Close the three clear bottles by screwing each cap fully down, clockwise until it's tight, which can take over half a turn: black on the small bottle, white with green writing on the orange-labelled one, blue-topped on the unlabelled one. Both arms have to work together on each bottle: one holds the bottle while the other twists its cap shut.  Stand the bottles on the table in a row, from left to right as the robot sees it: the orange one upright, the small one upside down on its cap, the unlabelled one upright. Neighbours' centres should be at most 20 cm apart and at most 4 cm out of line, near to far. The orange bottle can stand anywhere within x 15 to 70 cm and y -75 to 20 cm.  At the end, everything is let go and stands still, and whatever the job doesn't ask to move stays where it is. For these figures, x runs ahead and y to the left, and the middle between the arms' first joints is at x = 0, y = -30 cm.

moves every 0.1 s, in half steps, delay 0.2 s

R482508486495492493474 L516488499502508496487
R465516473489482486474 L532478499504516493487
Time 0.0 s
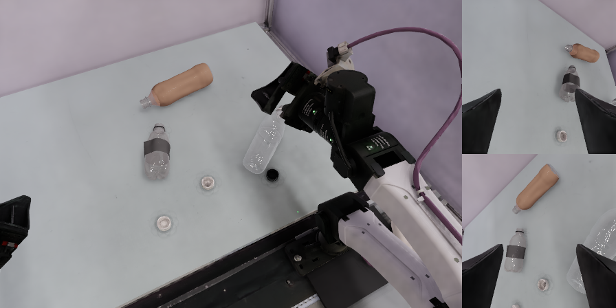C556 R520622370456526586574565518086 L406624306472519594571439534086

R432530444483464471481 L567450497507532486491
R413534425481452459500 L602418494511550479500
R398532413483440446500 L627396494514562473500
R396536410487436439500 L637396492510566472500
R399544412491434435500 L616426493504558475500
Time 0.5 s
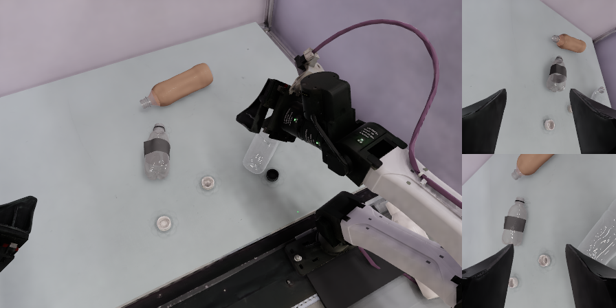C556 R503631356440549563578553534061 L419614305493516599571431516073

R400546410497430433500 L594448492499548479500
R400542410502426436500 L556470493498528486500
R398538411505422437500 L533478492500518491500
R395532412511418440500 L522482493501512494500
R395536412513414439500 L513484496502508496500
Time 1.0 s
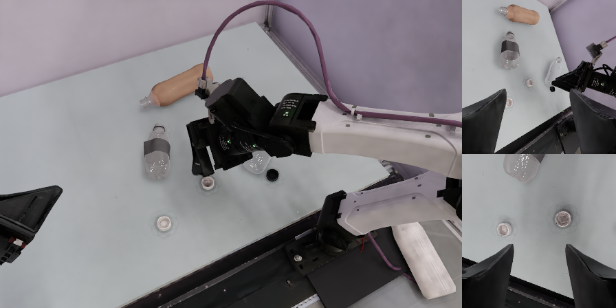C556 R480644336446579528569523568061 L431607305516516597565424501073

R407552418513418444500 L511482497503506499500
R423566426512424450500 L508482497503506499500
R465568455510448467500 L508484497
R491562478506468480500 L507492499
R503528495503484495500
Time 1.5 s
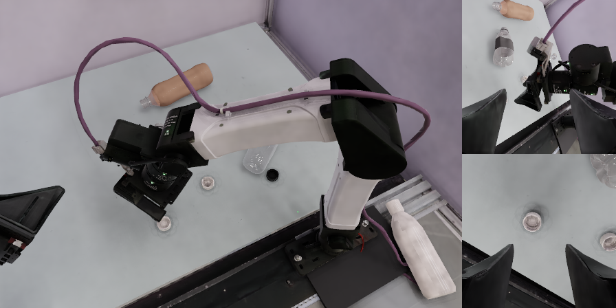C556 R462657322465593513538502592061 L433605304519515597564423499073

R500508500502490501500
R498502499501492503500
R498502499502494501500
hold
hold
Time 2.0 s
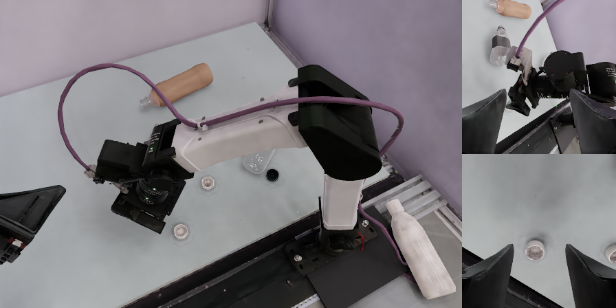C556 R463661321467593512533500594061 L433605304520515597564423499073

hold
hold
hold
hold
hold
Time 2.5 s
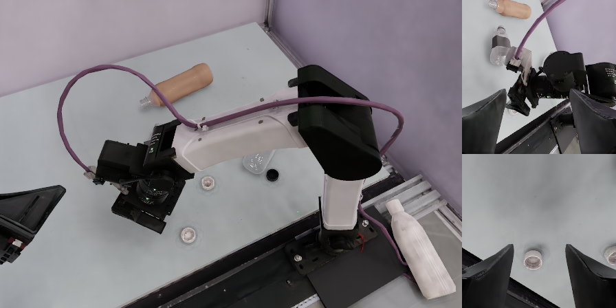C556 R463661321466593512532499595061 L433605304520515597564423499073

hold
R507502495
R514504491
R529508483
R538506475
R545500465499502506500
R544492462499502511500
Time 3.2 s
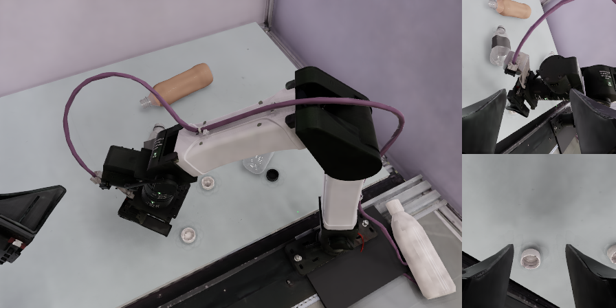C556 R469666319471595511530498595061 L433605304520515597564423498073

R530500473500504513500
R517512480501506512500
R500520491502508510500
R491518495502508510500
R486512502502508510500
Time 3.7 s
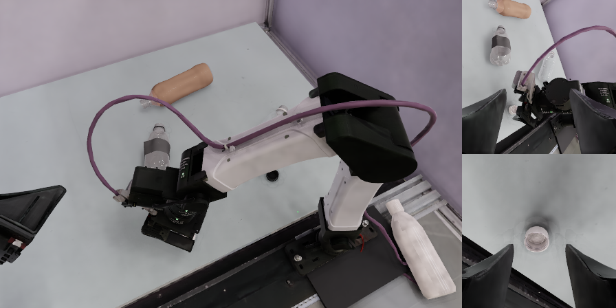C556 R477670314469595510528499596061 L433605304520515597564423498073

R487510502503506508500
R489506503503506504500
R492504503503506504500
R494502503504506502500
R496500503504506502500
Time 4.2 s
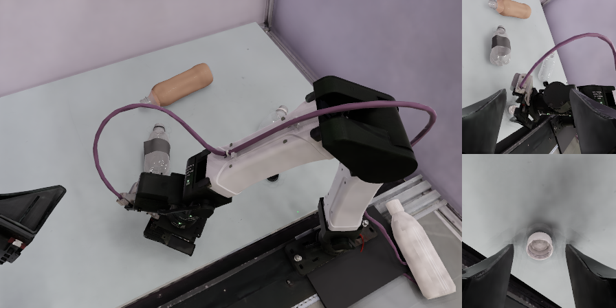C556 R476671314466594510529500596061 L433605304520515597564423498073

R496500503502506501500
R498500504502506501500
hold
hold
hold
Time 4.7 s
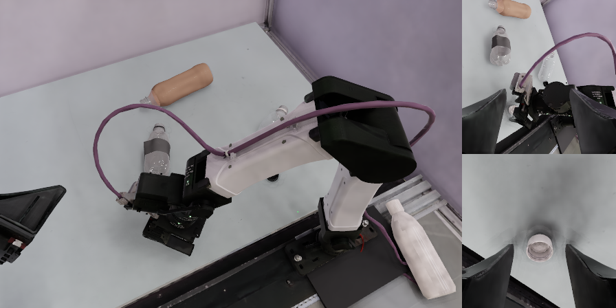C556 R475671314466593511531500595061 L433605304520515597564423498073

hold
hold
R501500498501500498460
R501500498500500500460
R500500500500500500460
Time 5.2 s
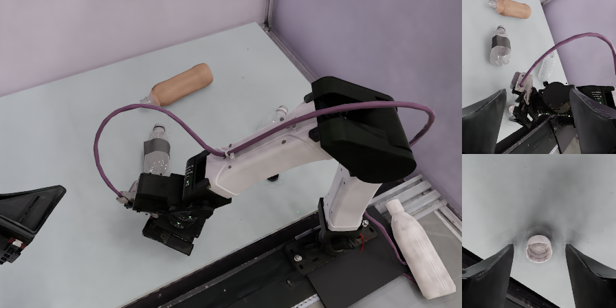C556 R475672315466593512532499595039 L433605304520515597564423498073

R500498500500500500471
R500500500500500500472
R500498500500500500472
R500476500
R500454500
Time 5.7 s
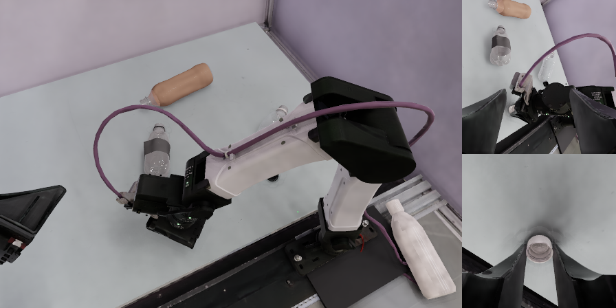C556 R476672314467593512532499595029 L433605304520515597564423498073

R502406501494502499490
R499362502491506500490
R502356510458530498490
R517378515425554493490
R536420521397572482490
R546442508379578478490
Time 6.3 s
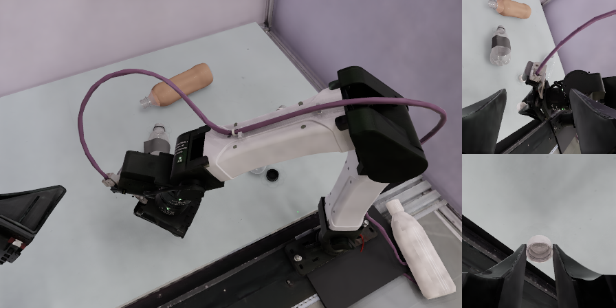C556 R473652319466594502547515587029 L433605304520515597564423498073

R533438488371576485490 L515504515502506496500
R515424483367576492490 L530510529503512495500
R501402494366578502490 L565526556506524488500
R492384507365580509490 L592546579507534483500
R487374520367578517490 L618564586508542477500
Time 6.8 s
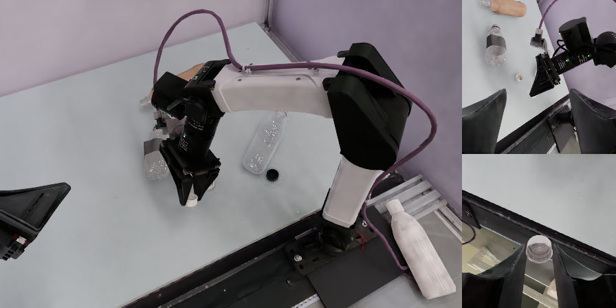C556 R478645327461582458582551525029 L440607309529514595562422492073

R490370528370574520490 L628558584513546475500
R494386524388560521490 L631540564522546471500
R499402520402546519490 L633520547527548469500
R496424507433528517490 L605490536530536473500
R495442502454514515490 L578458532530524477500
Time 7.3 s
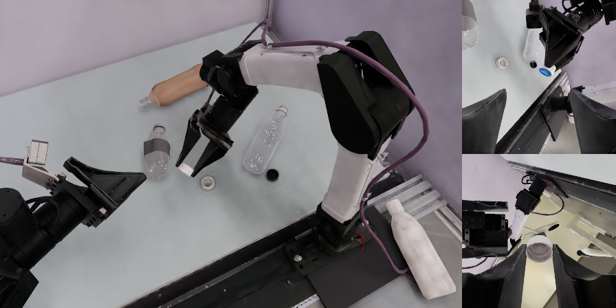C556 R478632334435550443575553460029 L462628324553518583551415487073

R496458498470506514490 L540442518529512483500
R499464497480504512490 L521436511525506486500
R500470500483504511490 L508452502518504491500
R500472500486504511490 L504472497510504494500
R501476498486502509490 L505484496506504497500
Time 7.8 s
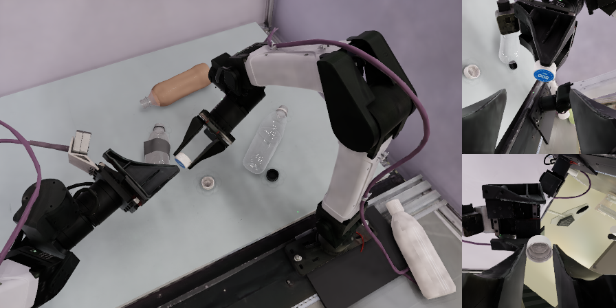C556 R477627334430540440571548449029 L471625329561505579542413473073

R501482498490502506490 L503486495
R501488498495500506490 L502490496
R501494498 L502494496
hold
hold
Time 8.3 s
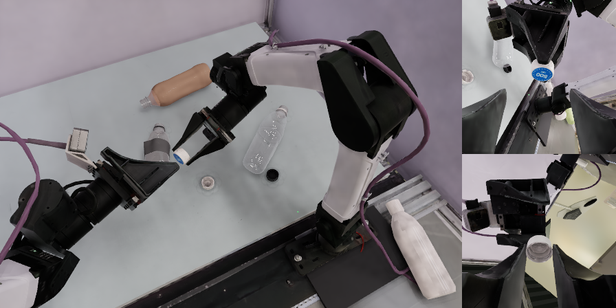C556 R477624334428533439568549445029 L472623328562502578540413470073

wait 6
L505496507501502498500
L512492515504508497500
L519492524504508497500
L523498525503506499500
L520504522
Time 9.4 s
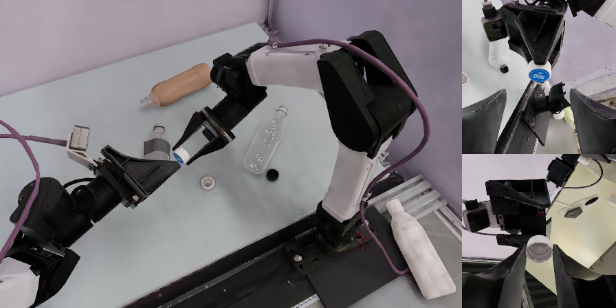C556 R477624334428532439568549445029 L473622330564500577538413468073

L516502517
L517502515
L518506514
L519508516
L517510515
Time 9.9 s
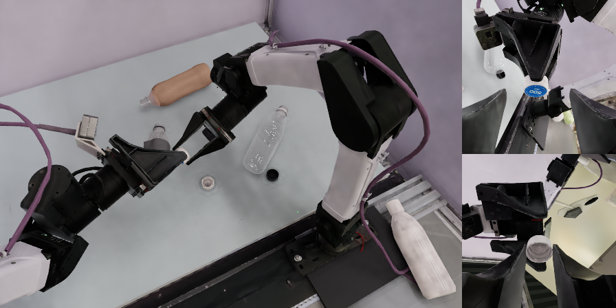C556 R477624334428532439568549445029 L476621333565499576537414466073

L511510513
L506508510
L503508508
L503508508
L501510507
